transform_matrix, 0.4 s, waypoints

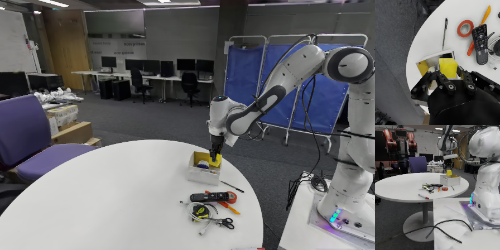R 544 121 164, 4 -15 -99, -13 98 -16, 51. Camera 147 882 681, 58 -73 -37, -77 -63 4
matrix: -0.991 -0.129 0.037 0.544 -0.133 0.979 -0.154 0.121 -0.016 -0.158 -0.987 0.164; gripper: 0.051

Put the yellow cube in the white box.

matrix: -0.904 -0.422 0.075 0.589 -0.427 0.874 -0.230 0.061 0.031 -0.240 -0.970 0.156; gripper: 0.010
